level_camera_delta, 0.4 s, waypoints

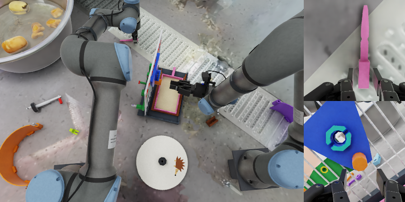R 128 834 393, -98 1 22, 17 64 75, 47. L -76 960 767, -1 100 0, -8 0 100, 31. Camera 973, 3 94 34, 100 -3 0

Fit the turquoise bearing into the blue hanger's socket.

R500500500500500500501 L500437500500500500499
